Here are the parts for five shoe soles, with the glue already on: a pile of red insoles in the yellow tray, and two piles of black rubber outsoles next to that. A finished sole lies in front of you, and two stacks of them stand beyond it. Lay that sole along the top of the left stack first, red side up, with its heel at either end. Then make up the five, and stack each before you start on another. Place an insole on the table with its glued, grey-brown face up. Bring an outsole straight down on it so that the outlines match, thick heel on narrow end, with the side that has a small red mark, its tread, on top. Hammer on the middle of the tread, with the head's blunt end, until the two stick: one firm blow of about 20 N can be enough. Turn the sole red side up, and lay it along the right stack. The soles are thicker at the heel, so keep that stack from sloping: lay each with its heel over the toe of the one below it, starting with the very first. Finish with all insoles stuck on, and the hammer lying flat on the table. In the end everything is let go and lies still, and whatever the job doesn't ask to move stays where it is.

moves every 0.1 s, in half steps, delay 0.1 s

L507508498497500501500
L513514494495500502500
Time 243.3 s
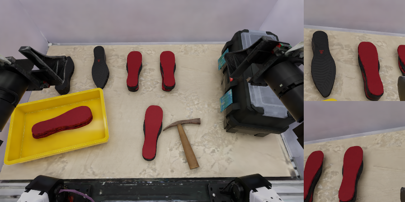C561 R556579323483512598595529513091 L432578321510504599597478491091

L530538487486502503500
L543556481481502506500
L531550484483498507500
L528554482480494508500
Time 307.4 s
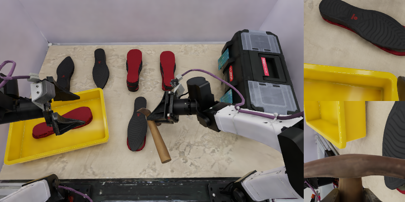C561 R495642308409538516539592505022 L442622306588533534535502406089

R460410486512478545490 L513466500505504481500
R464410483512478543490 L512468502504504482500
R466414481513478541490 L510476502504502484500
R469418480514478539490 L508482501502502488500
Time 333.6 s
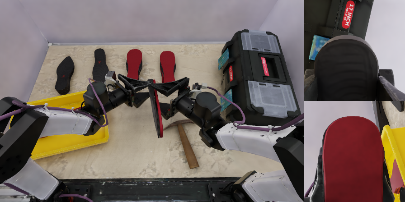C561 R500630326433518572502597478090 L497632334576514563499403523051

hold
R500500500500500500460
R500500500500500500460
R500500500500500500460
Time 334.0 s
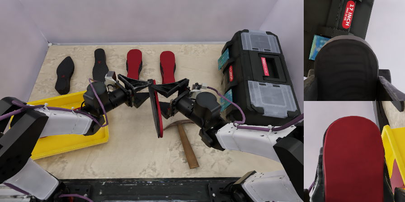C561 R500630326433518572502597478059 L497632334576514563499403523051

R500498500499500502460
R500498500499500502460
R500498500499500502460
L498500499500498500539
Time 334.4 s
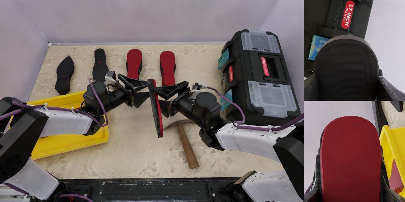C561 R500630326433518572502597478058 L497632334576514563499403523051

L498500499500500500539
L498502499500500500537
hold
hold
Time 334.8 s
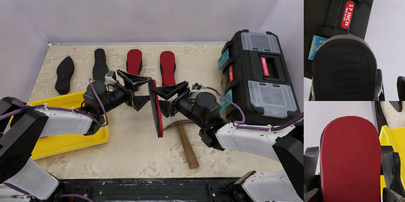C561 R500631326433518572502597477058 L497632334576514563499403523089

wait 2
R503496499 L496502499
R504496499 L492502497
R513496500 L481502495
R519498500 L470502494
R528498504503500499490 L452504491
R535500504501498496490 L439504487501502503500
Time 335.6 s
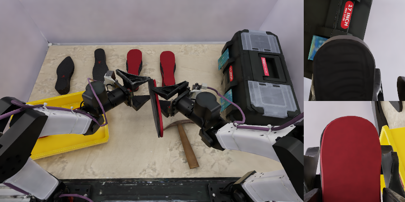C561 R501631327433518572502597477058 L494632334576514564498403523089

R537502515505498487490 L433502480505508508500
R532506522504496478490 L432502476508516513500
R526514539507494464490 L432508469511526523500
R518512555508492454490 L433522461510534531500
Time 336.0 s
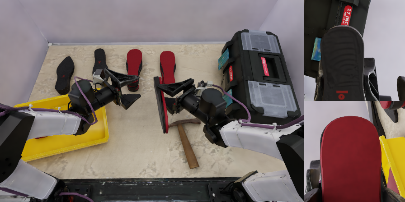C561 R506632331435522573507597477058 L483629335576512563501402518089

R516516567509490446490 L434534453510540538500
R517534570505490438490 L437538450509544541500
R520556569501490432490 L439532452510548542500
R525568566498492429490 L437528450512550543500
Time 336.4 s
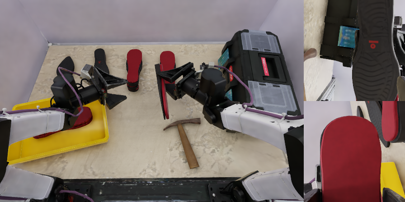C561 R507628344439529574528595486058 L471632332582523553521403510089

R527566567498492429490 L434532447510550542500
R531562568500494430490 L432538440509550541500
R536556572500496430490 L433540433505550540500
R538556571500496430490 L431538431505550538500
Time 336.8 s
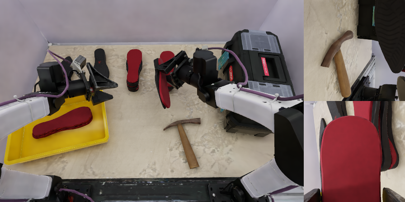C561 R508633356447543573554584489058 L460633331584536542542410493089

R540554572500496430490 L432540429502550537500
R543552571500496428490 L431546426498550535500
R545550569500498428490 L432546422496548535500
R546550568500498428490 L431542420496548535500
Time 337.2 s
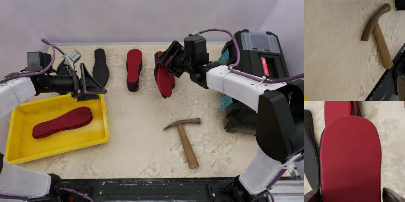C561 R510637370460553575575566493058 L449636328582549529556421475089

R546548568500498428490 L430538424498546535500
R546546568500496428490 L426534429499544538500
R546544568499496427490 L425532431499544538500
R543542564499496427490 L424530432499544538500
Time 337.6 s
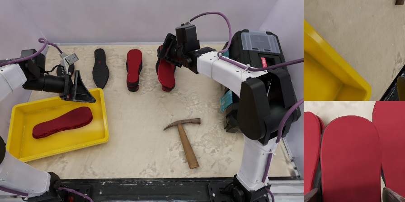C561 R514641384476559577590543495058 L438639324575563519564436457089

R540544561498496429490 L424528434499544538500
R538546554497496431490 L424528434497542537500
R534552540495496439490 L421528435497542537500
R535554527494496445490 L421526437497542537500
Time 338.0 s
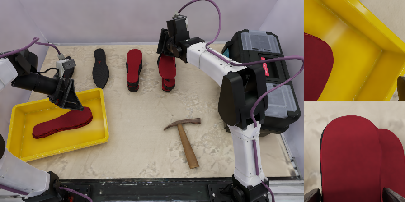C561 R516645396491560580598518497058 L426642320564576513566454441089

R533548510494498457490 L422522440497542537500
R528540499493498468490 L421520442499540538500
R521522495495498477490 L421516442499540538500
R515510495495498483490 L421514442502540537500
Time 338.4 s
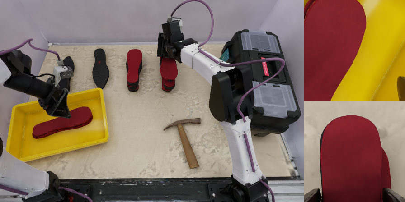C561 R519652398499562579600505498058 L414646318549587508562472427089

R511504493497498486490 L422510438504542537500
R510502495496500488490 L426510435502540537500
R509504493495500490490 L448510443497532526500
R509504493495500490490 L454512450496528524500
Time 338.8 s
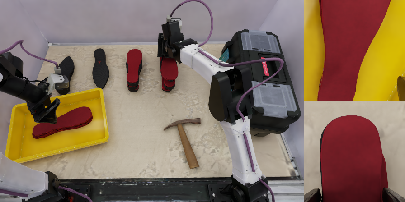C561 R519651399500561579600503498058 L403647314533594508552489415089

R510508491495500490490 L460514452495526519500
R507508492496498492490 L461514450495524519500
R504506495 L470510453495518515500
R503502499 L477508458493516512500
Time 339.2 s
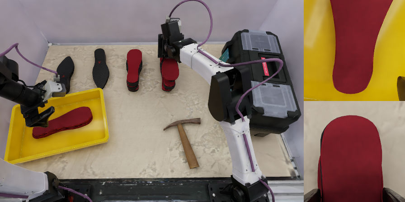C561 R520652398502563578600499499058 L396648313524597509544498410089

L483510458492514510500
L484510456491512507500
L485510454491510507500
L488508457492510505500
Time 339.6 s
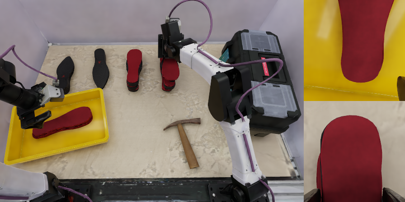C561 R520652398502563578600498499058 L392648312518598511538503408089

L491510459490510505500
L494510457490510505500
L498510459489506502500
L502510458487504500500
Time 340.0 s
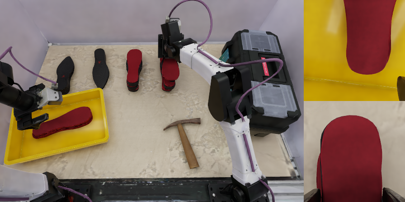C561 R520652398502563578600498499058 L390649312514598512534506406089

L506508460486502497500
L509508458487500495500
L510510459485500495500
L510510459485498495500
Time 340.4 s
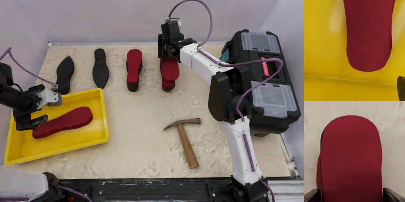C561 R520652398502563578600498499058 L389649311514598512533507406089

L511508464487500495500
L509504469489500496500
L508500477492500497500
L504500489
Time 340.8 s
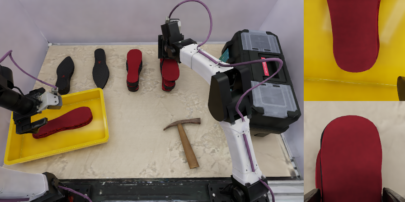C561 R520653397502563577600498499058 L390649307515599508533502406089

L502500494
hold
hold
hold
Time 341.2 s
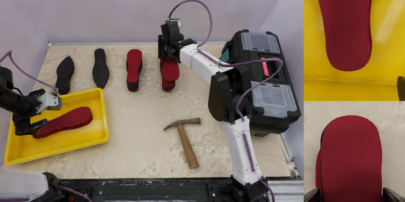C561 R520653397502563577600498499058 L391649306516599506533501406089

hold
R498502499
R498504499
R500514500
R499514502502502501490
R498510506
R496510505
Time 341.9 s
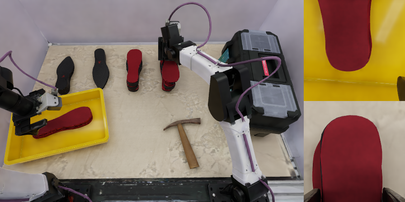C561 R520656397502564577600498499058 L391649306516599506533501406089

R498516506
R499524504
R501524503
R501524503
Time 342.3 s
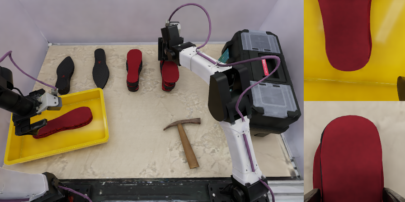C561 R520656397502563578600498499058 L391649306516599506533501406089

R501526503
R499524502
R500522500
R499520502
